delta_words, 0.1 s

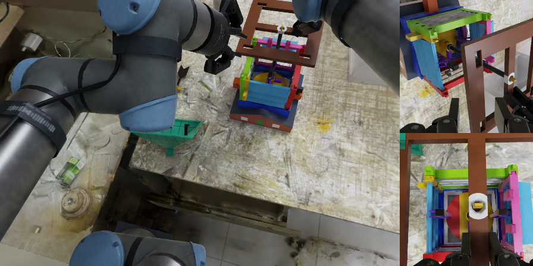R 178 518 497, -36 92 12, 32 0 95, 17. L 25 442 393, 44 78 43, 33 -59 73, 33. Camera 885, -12 91 40, 99 13 0

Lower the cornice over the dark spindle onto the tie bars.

R down 11 tipaway 0 close 17 L right 0 open 1
